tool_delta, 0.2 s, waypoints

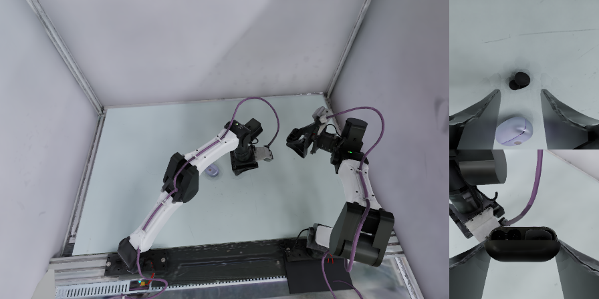R 233 725 537, -78 18 60, 61 1 79, 68. L 38 920 525, 19 98 1, 9 -1 -100, 44. Camera 956, -1 83 56, 100 2 0

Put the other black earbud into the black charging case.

R500500500500500500459 L497498511500500501501
